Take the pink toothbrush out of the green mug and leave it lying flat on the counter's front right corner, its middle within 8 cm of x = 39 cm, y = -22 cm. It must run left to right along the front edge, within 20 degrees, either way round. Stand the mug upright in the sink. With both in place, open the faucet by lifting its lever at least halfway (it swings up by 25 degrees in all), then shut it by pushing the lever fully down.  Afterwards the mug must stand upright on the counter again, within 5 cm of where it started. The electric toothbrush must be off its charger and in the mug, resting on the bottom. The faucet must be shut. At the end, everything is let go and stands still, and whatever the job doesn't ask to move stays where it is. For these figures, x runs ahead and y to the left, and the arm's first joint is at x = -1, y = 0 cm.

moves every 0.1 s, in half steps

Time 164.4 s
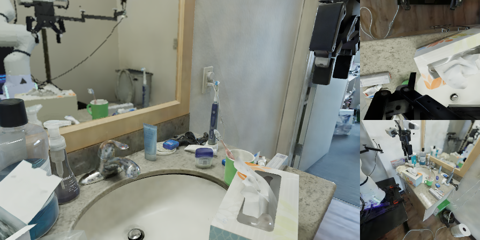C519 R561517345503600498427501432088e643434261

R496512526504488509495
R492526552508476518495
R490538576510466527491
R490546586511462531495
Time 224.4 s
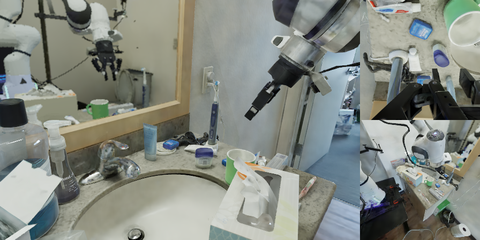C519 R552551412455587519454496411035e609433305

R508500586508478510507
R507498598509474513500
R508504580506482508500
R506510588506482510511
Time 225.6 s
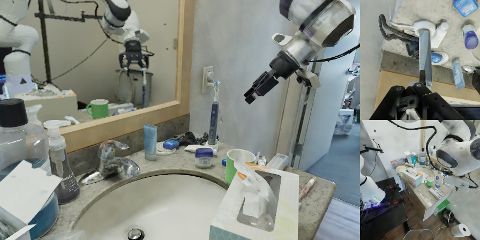C519 R555547439437577511481498402065e603444325

R489520545503494505500
R488520540501494504500
R491520537501496504500
R491518537501496504500
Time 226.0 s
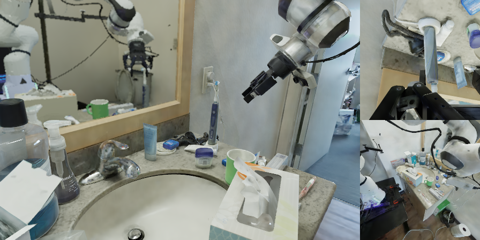C519 R555547443436576509485499401065e602447329

R492518535503496505500
R491518529
R491518522
R492518517
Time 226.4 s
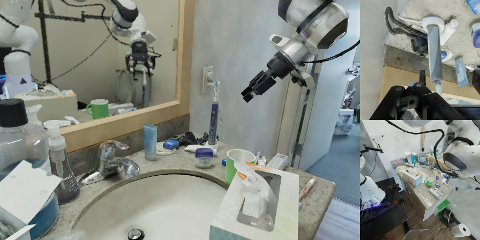C519 R554547445435575509486500401065e602448331

R490518514
R493516511
R498512510
R501506506
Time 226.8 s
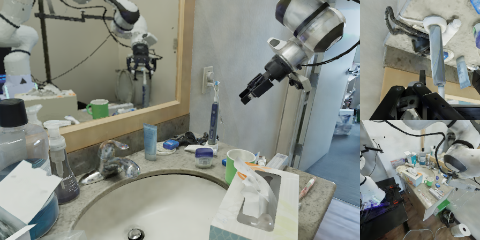C519 R553549447434575508486499401065e601450333

R501500504
hold
hold
hold
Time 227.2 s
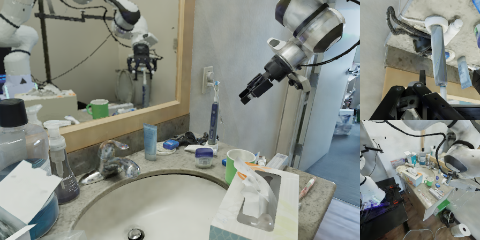C519 R553550447434575509486500401065e601451333

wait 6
R475512502
R447526506
R432536508
R427550513
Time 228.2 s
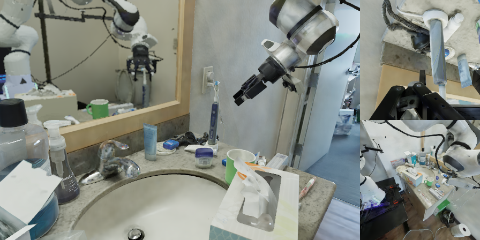C519 R547551447433574509487500401065e600452334

R432556519
R443554521
R454546522
R464540522
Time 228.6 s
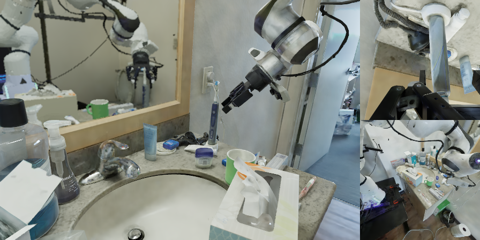C519 R538558447433574508488500401065e596456336

R473532520
R477528519
R479524518
R482520514
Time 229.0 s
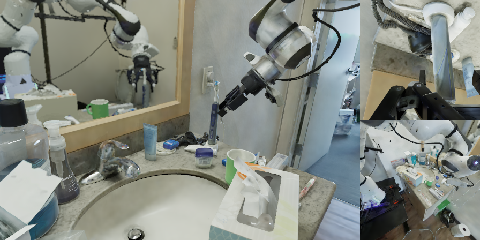C519 R536561448433574508488500401065e594458338

R482520514
R483520512
R485520513
R487518511
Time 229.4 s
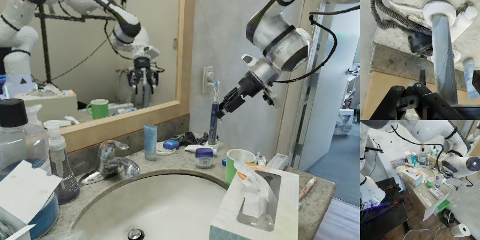C519 R534563449433574508488500401065e594459339

R487516511
R489512512
R491510512
R493508511
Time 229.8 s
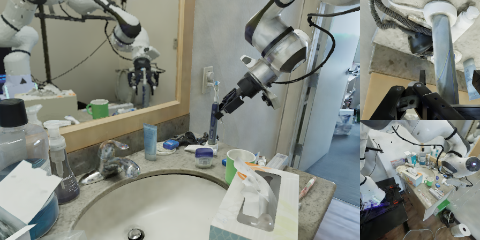C519 R534564449433574508488500401065e593460339

R493508511
R494508509499504498460
R494510509497504497460
R494510507499502498460
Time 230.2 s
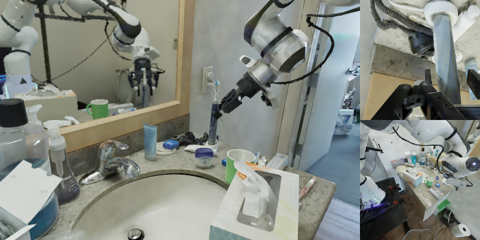C519 R533564449434574509487500401053e593460339

R497508505499502498460
R501504504499500498460
R503500503500500498466
R506500501500500498471
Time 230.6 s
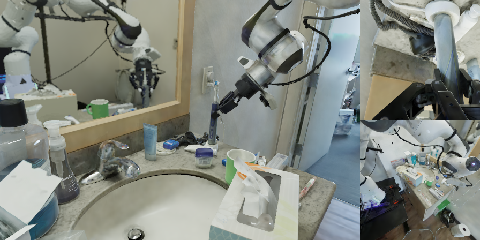C519 R532565450434575509486499401028e592462340

R504500499500498498472
R506500499500500500472
R506500499
R504500499
R504500499
R504500499
R504500499
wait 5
R502472499
R502444499
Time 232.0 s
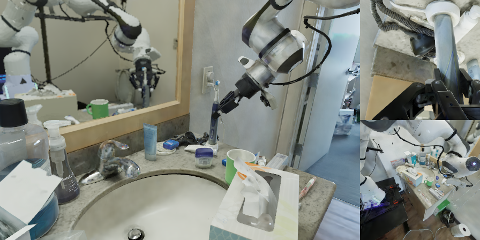C519 R533565450434575509485499401028e592461340

R500402498
R497364495
R500368465
R508390434
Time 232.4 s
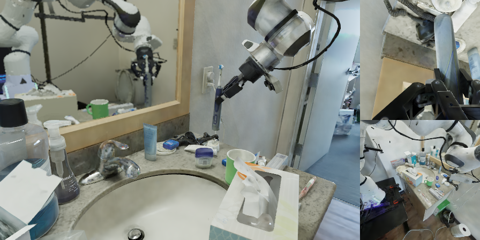C519 R535552452435575511485501401028e595457337

R515422405
R520456383
R524476374
R527484371
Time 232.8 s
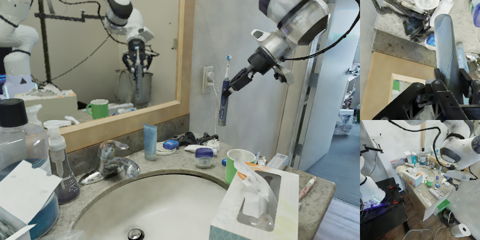C519 R539544441434575509484498401028e599447328

R521488396
R521486396
R523486394
R525486387504496499490
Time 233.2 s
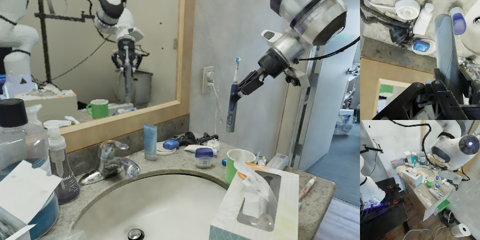C519 R543544429434575509484497401028e603440320

R519486404504496499490
R520484400504496499490
R521484396504496499490
R524486393504496499490
